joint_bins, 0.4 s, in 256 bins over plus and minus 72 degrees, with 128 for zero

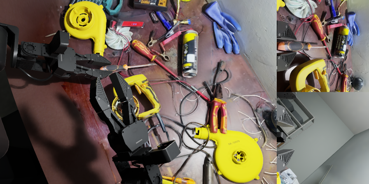R joints 18 -28 -9 -124 -66 43 62, 307 -67 258, 11 95 29, 78 10 -62, 53. L joints 33 10 -22 -146 -6 52 1, 341 51 51, 76 -29 -58, -35 -94 1, 27. Camera 275 -280 778, 15 27 -95, 87 -49 0

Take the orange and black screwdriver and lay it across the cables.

131 133 121 136 57 162 66 143 127 131 128 134 134 122 133 0
